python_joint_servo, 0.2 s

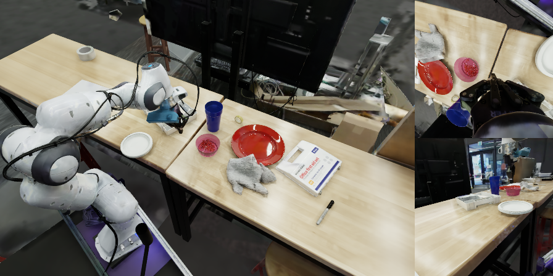R joints 9 -29 10 -144 -11 120 -9, 404 90 117, 14 -21 -97, -50 83 -25, 0. Camera -23 -547 959, 44 47 -76, 73 -68 0
arm.servo_j([0.159, -0.498, 0.167, -2.515, -0.184, 2.092, -0.156])
arm.gripper.move(0.000)

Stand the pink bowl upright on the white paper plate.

arm.servo_j([0.129, -0.439, 0.149, -2.480, -0.191, 2.113, -0.183])
arm.gripper.move(0.033)
